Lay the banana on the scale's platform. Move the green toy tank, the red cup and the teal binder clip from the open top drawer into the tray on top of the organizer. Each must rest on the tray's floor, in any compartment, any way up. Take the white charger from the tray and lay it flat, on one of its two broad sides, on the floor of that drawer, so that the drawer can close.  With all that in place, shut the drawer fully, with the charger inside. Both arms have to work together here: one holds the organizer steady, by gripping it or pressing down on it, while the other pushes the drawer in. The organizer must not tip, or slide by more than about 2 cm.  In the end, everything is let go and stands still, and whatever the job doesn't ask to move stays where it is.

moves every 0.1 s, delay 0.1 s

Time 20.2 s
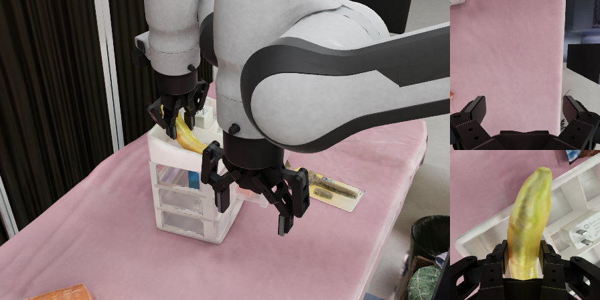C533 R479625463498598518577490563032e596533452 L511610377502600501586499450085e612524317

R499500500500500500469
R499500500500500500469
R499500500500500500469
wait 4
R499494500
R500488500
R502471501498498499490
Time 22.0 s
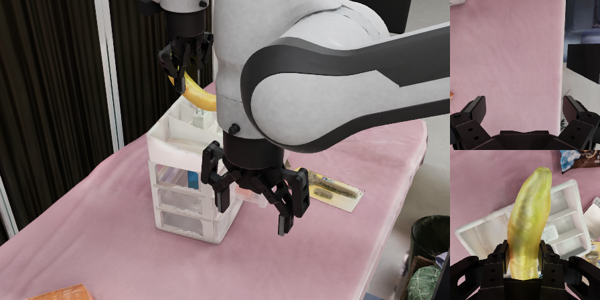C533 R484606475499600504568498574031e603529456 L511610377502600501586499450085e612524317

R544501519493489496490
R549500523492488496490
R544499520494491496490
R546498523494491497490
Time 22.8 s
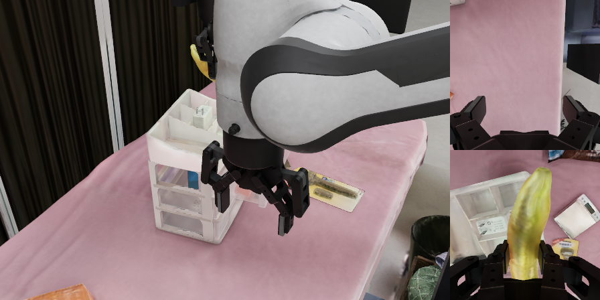C533 R500607492504599490554507584031e610526460 L511610377502600501586499450085e612524317

R543512518492489497490
R543516516491489496490
R539525514491490496490
R534533511491490497490
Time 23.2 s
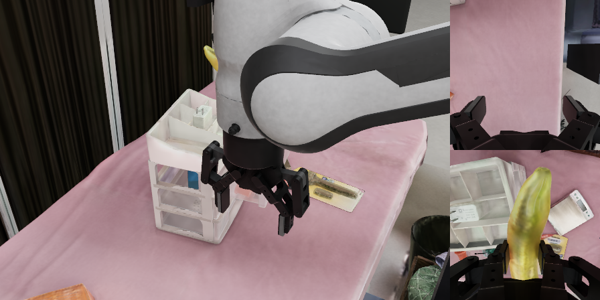C533 R508610500507598483547512587031e612526462 L511610377502600501586499450085e612524317

R529541508491490497490
R522534503493492498490
R519536503494493498490
R517537505494493499490
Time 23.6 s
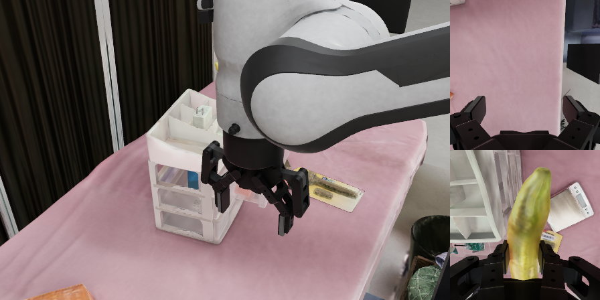C533 R514621504512597477541517590031e611528466 L511610377502600501586499450085e612524317

R519542506493492499490
R517534506494493500490
R517537507494493500490
R517538507493493500490
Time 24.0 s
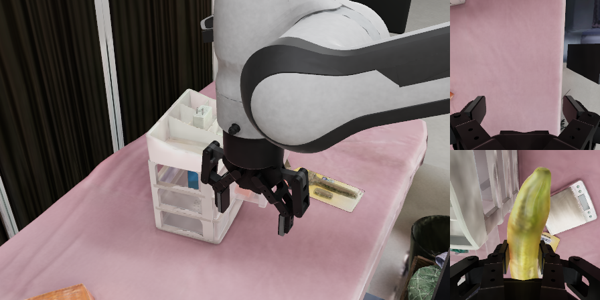C533 R517632506515595472536521591031e608531470 L511610377502600501586499450085e612524317

R518541507493492500490
R516534505494494500490
R516536506494493500490
R517537507493493500490
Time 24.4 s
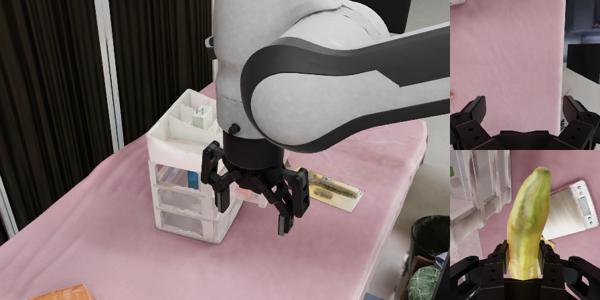C533 R520643509518593468531526592030e605535475 L511610377502600501586499450085e612524317

R518540508493492500490
R515532507494493500490
R513535508494494500490
R510535508495494500490
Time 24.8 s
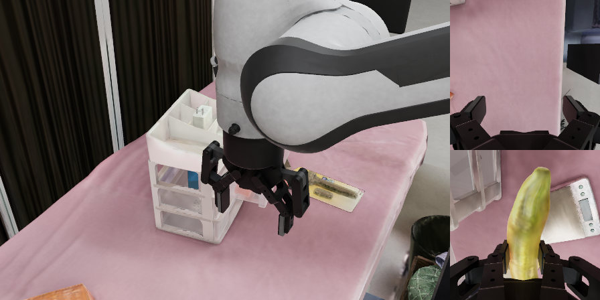C533 R524655511521591464526531591030e602539480 L511610377502600501586499450085e612524317

R509535508496494500490
R508527506497495500490
R506523505498495500490
R505519504499496500490
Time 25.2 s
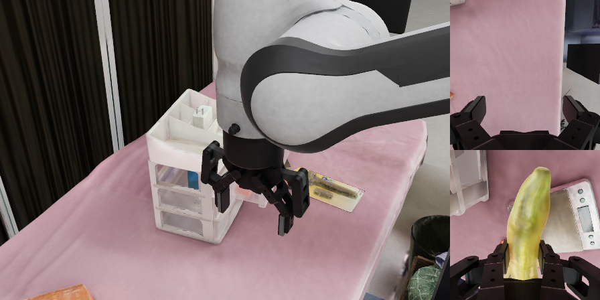C533 R526665513522589460523535591030e599544484 L511610377502600501586499450085e612524317

R505516503500497501490
R505514503500497501490
R506512503500497501490
R506510503500497500490
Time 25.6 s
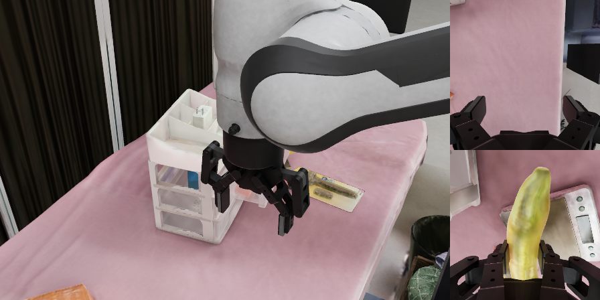C533 R526670513522589460523535591030e597547486 L511610377502600501586499450085e612524317

R506508503
R505508503
R505508502
R505507502
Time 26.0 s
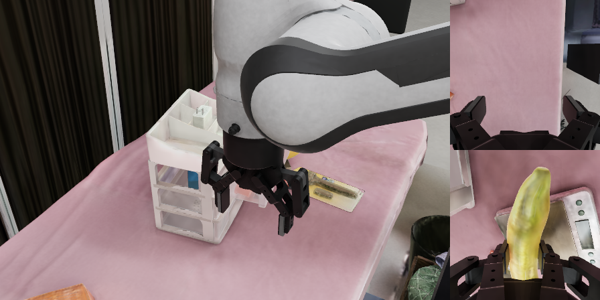C533 R526674513523589460523536591030e596549486 L511610377502600501586499450085e612524317

R505504502
R505501502
R505500502
R505500502
R505500502
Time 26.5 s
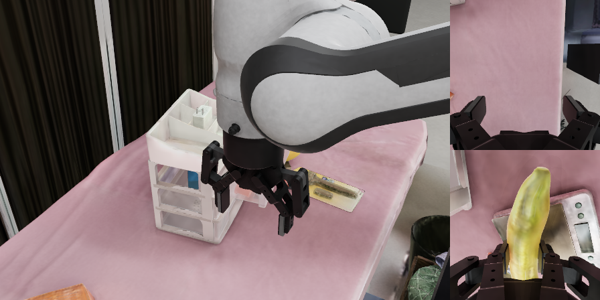C533 R526675513523589460522536591030e596550487 L511610377502600501586499450085e612524317

R505501501
R505501501
R505500501
R505500501
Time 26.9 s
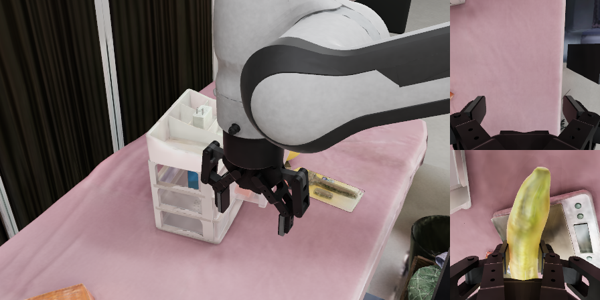C533 R526675514523589460521535591030e596550487 L511610377502600501586499450085e612524317

R505500500500500500517
R504501499500500500517
R503501498500500500517
R501500497500500500510
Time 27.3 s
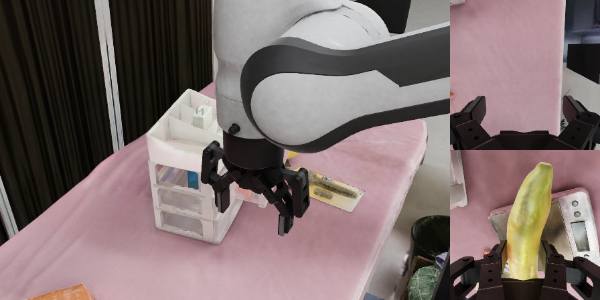C533 R527675515524589461520535591041e596550487 L511610377502600501586499450085e612524317

R498498496
R497497496
R498497497
R499497499
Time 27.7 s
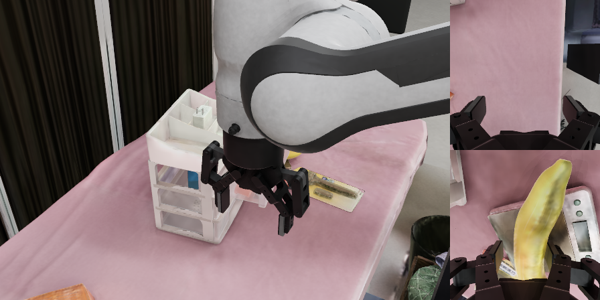C533 R527676514524589461520535591047e596550487 L511610377502600501586499450085e612524317

R500497500
R500497500
R500497500
R500498500
R500493501
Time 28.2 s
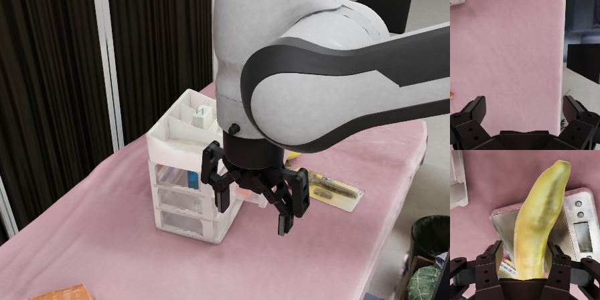C533 R527675514524589461520535592047e596549487 L511610377502600501586499450085e612524317

R500488502
R498472505
R497457507
R496441505500502499500
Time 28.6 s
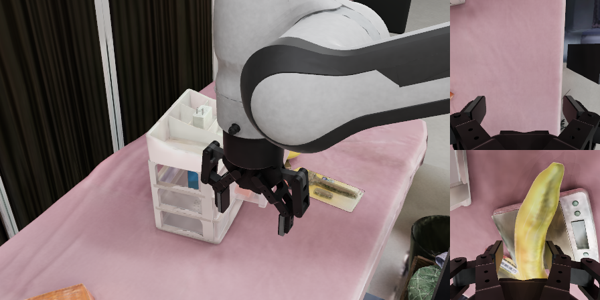C533 R526672515523589462519534592047e597548486 L511610377502600501586499450085e612524317

R494430503501503500500
R494426490503505501500
R495426478505506502500
R498430467507507502500
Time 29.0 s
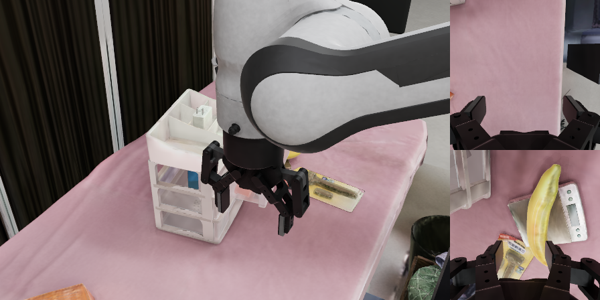C533 R524653517521591465521531593047e602540481 L511610377502600501586499450085e612524317

R502433459508508502500
R504449452508509502515
R505464449509509502515
R504480456508508502512
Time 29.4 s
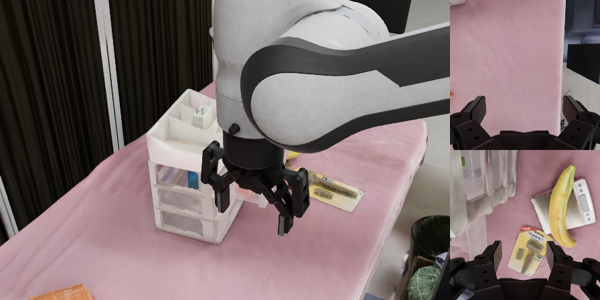C533 R522634507515595471526524594055e610530470 L511610377502600501586499450085e612524317

R503495455508508503500
R502505454508508503500
R501510452509509504500
R502508463506507503500
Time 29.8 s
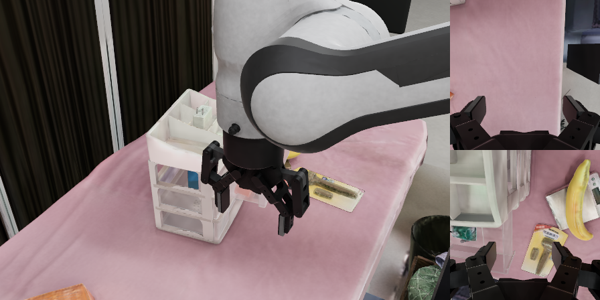C533 R522630494511597479531516594062e617524460 L511610377502600501586499450085e612524317

R502507463507507503500
R501505462508507503500
R499506458509508504500
R500505466507506503500
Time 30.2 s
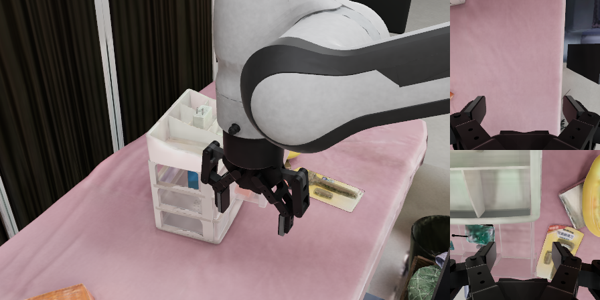C533 R522633482507599485537511592062e620521454 L511610377502600501586499450085e612524317

R501504469507505502500
R501504474507505502500
R499504477507505502500
R499504479506505502500
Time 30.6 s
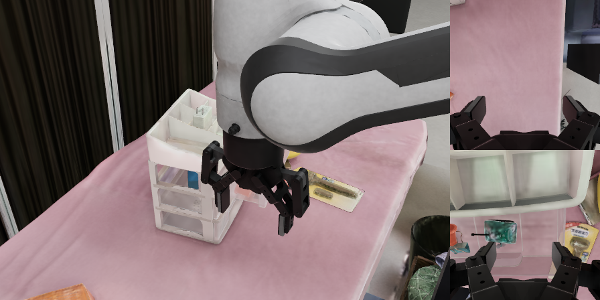C533 R522635472504600491541506591062e623520449 L511610377502600501586499450085e612524317

R499503481506504501500
R499502485505503501500
R499501491504502501500
R498501492503502501500
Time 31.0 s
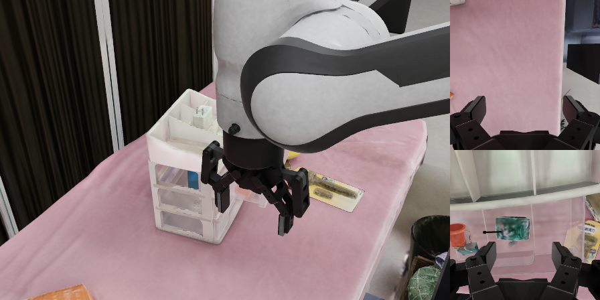C533 R522636466502600496544503590062e625519447 L511610377502600501586499450085e612524317

R498501493503502501500
R498501491503502501500
R497502490503502501500
R497501490503502501500
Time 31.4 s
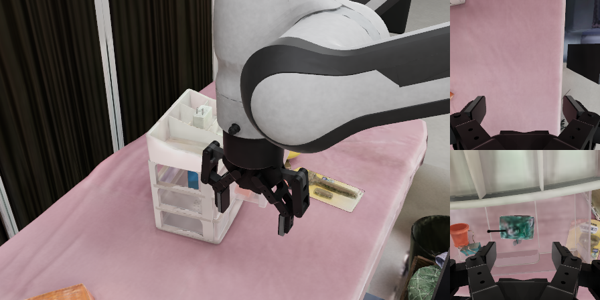C533 R522636464501600498545501589062e625519446 L511610377502600501586499450085e612524317

R498501492
R498500495
R498500498
R498500499
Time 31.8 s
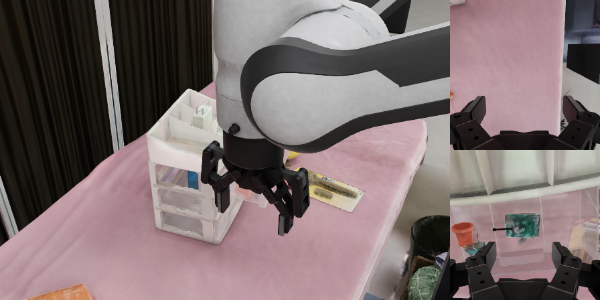C533 R521636462501600499546501589062e626519445 L511610377502600501586499450085e612524317

R498500499
R498500499
R498500499
R498500499
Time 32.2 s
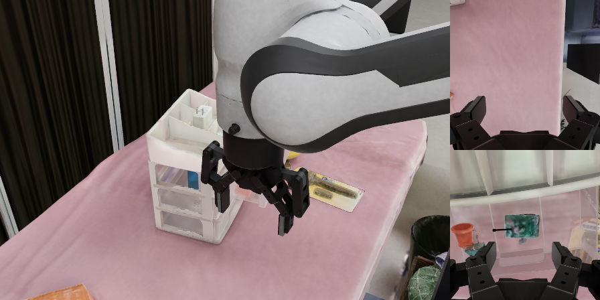C533 R521636462501600500546500589062e626519445 L511610377502600501586499450085e612524317

hold
hold
hold
hold
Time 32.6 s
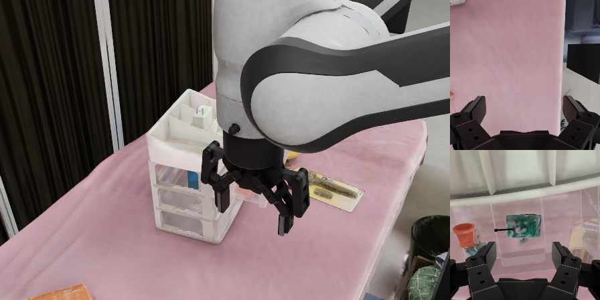C533 R521636462500600500546500589062e626519445 L511610377502600501586499450085e612524317

R499503501
R499506501499501500500
R499509500
R498512500
R498514499499501499500
R498514499
R498514499
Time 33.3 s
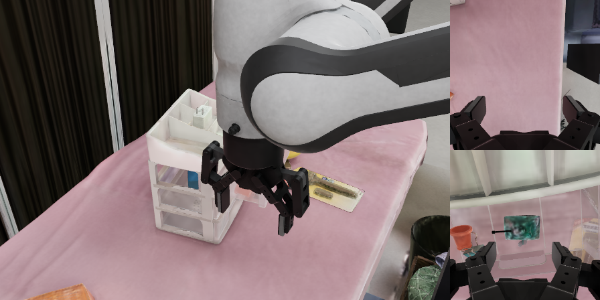C533 R521638462500600500547500588062e625519446 L511610377502600501586499450085e612524317

R497514499
R498514499
R498514499
R498515499500501500500
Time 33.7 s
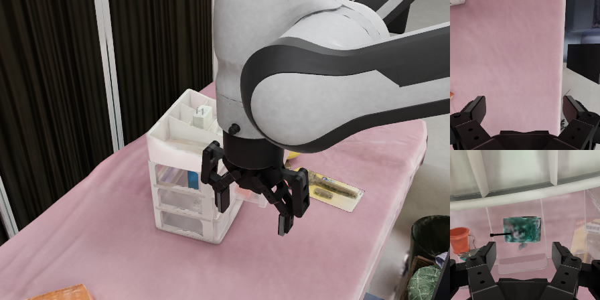C533 R521641462501600500548500588062e623519447 L511610377502600501586499450085e612524317

R498515500
R498513500
R498513499
R498513500
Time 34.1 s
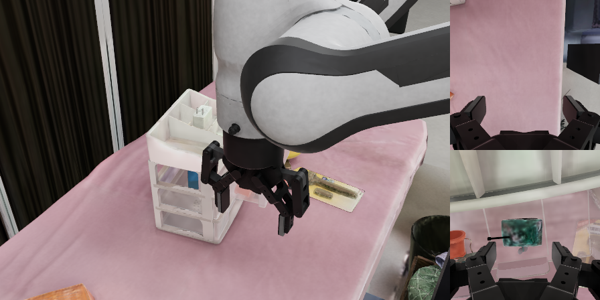C533 R521644462500600501548499588062e622520448 L511610377502600501586499450085e612524317

R498514500
R499515500
R499513499
R499510499
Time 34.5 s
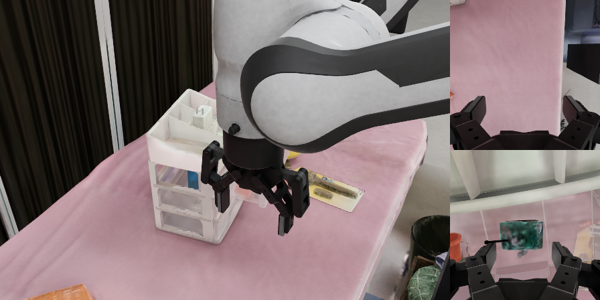C533 R521646462500600501548499588062e620520449 L511610377502600501586499450085e612524317

R498506499
R498504500
R498504500
R498504500
R498503500
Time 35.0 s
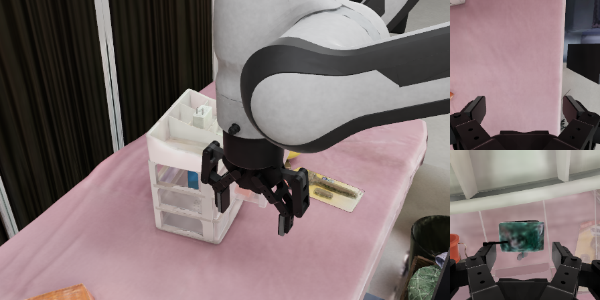C533 R521648462500600501548499588062e619521449 L511610377502600501586499450085e612524317

R498502500
hold
R498499500
R498498500
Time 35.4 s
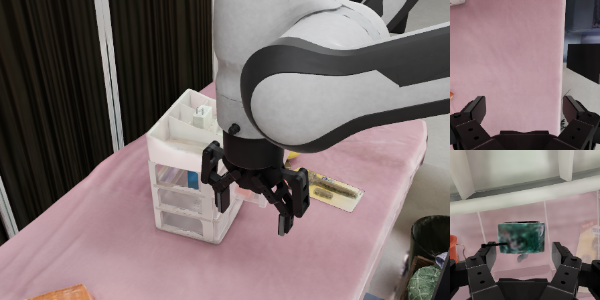C533 R521649462501600500548499588062e619521450 L511610377502600501586499450085e612524317

R498498500
hold
hold
hold
hold
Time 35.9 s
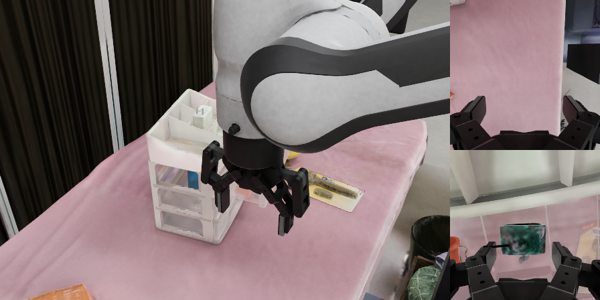C533 R520648462500600500548500588062e619521450 L511610377502600501586499450085e612524317

hold
R501500500499500499460
R501500500500500499460
R501500500500500499460
R501500500500500499460
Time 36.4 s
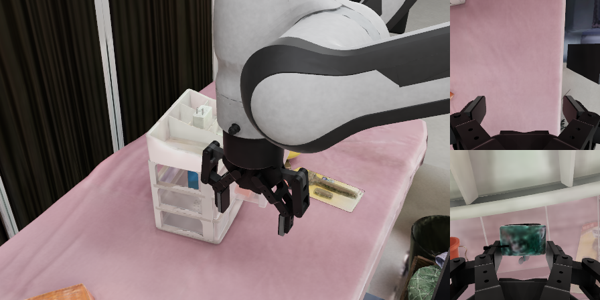C533 R520648462500600500548500588048e619521450 L511610377502600501586499450085e612524317

R502500499500500500460
R501500500500500500460
R501500500500500500460
hold
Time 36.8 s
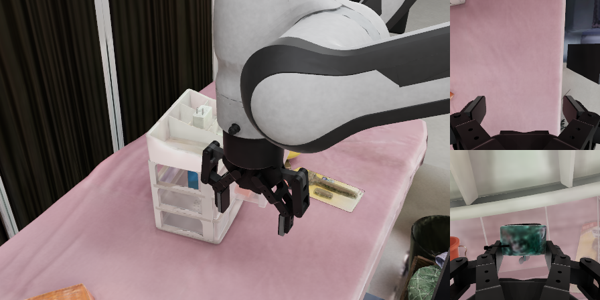C533 R520648462500600500548500588046e619521450 L511610377502600501586499450085e612524317

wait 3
R501495500
R501489500
R500470499500502500490
R498452499499504501490
R493432498499510502490
R489420497499516503490
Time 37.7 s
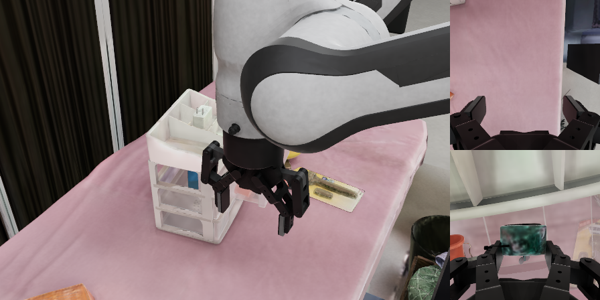C533 R520643462502600500550499586046e620520448 L511610377502600501586499450085e612524317

R478428496499522504490
R470442494498525504490
R460466492497525504490
R454485490496525503490
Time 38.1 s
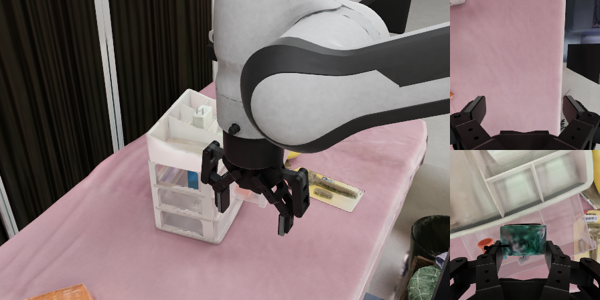C533 R514622462498600501567501574046e626519445 L511610377502600501586499450085e612524317

R458498491496520502490
R454504492496519501490
R450504493497520501490
R454502494498517501490
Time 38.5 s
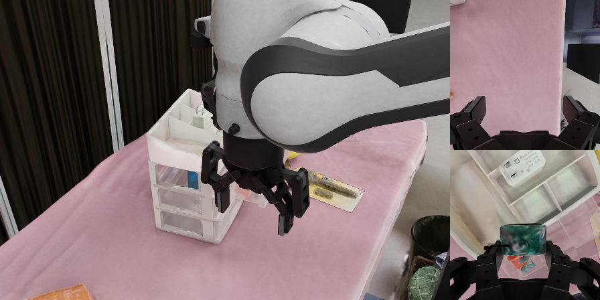C533 R503620460495600499582505557046e619521448 L511610377502600501586499450085e612524317

R451500494498520502490
R450498494497522502490
R454497495497525503490
R460497497498525503490
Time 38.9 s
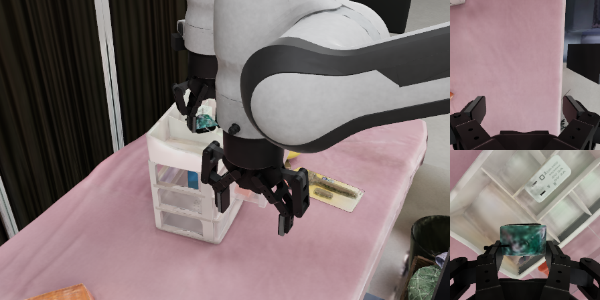C533 R491621458493600498592507538046e610525452 L511610377502600501586499450085e612524317

R470497498498521502490
R479497499499516502490
R486496500499509501490
R491495500500505501490
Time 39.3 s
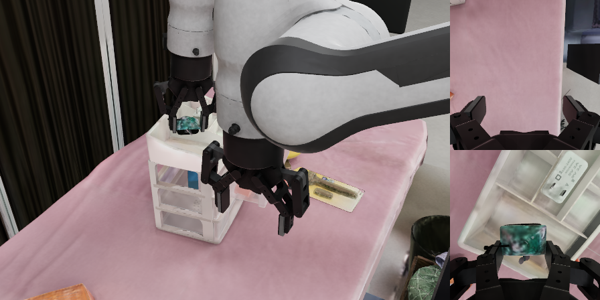C533 R483622458491600498598509519046e605528454 L511610377502600501586499450085e612524317

R493495501
R494494500
R495504500
R496513500
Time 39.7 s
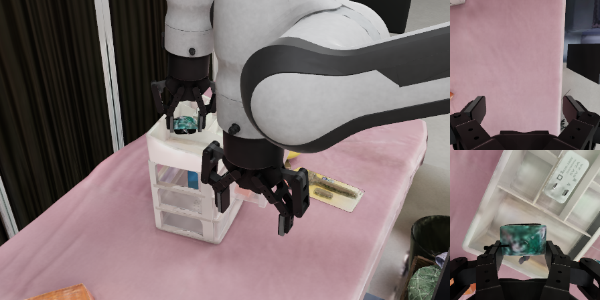C533 R482621458491600498598510515046e604528454 L511610377502600501586499450085e612524317

R497514500
R497518501
R496518501
R496517501
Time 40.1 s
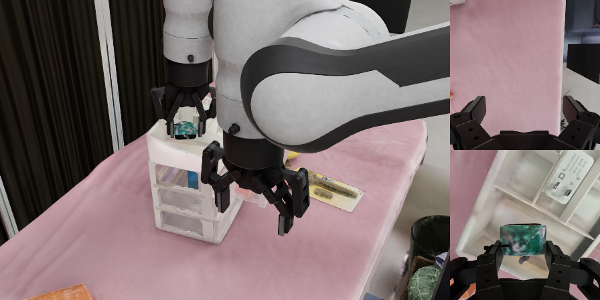C533 R482625458492600498599508515046e602529454 L511610377502600501586499450085e612524317

R497515501
R498513501
R499511501
R500511501
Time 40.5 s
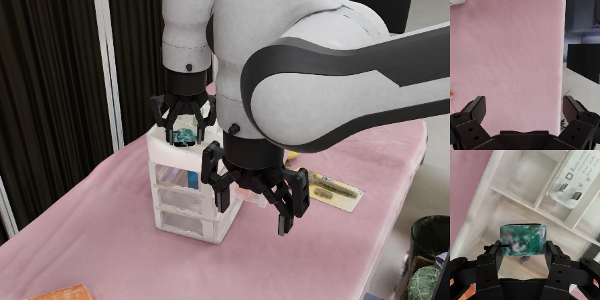C533 R482629458493600498599508515046e600531455 L511610377502600501586499450085e612524317

R500511501
R500509500
R500506500
R499504500
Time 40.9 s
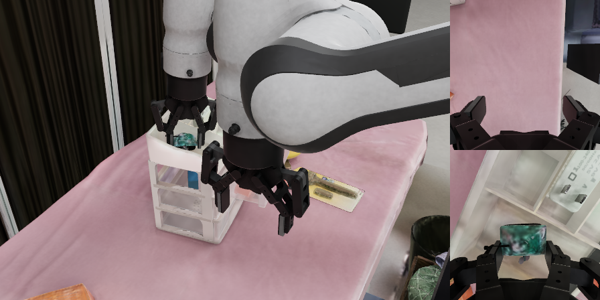C533 R482632458493600498599508515046e599531455 L511610377502600501586499450085e612524317

hold
R499501500500500503490
hold
hold
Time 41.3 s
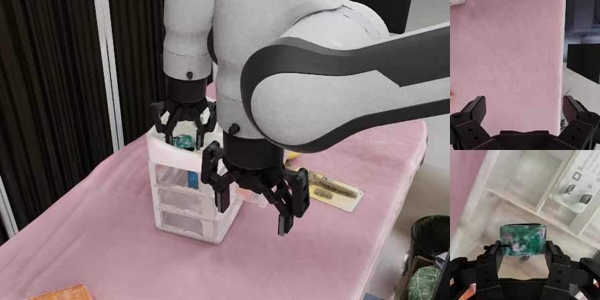C533 R481633458491600498598509515046e599532455 L511610377502600501586499450085e612524317

R503499500
R504499500
R504499500
R504499500
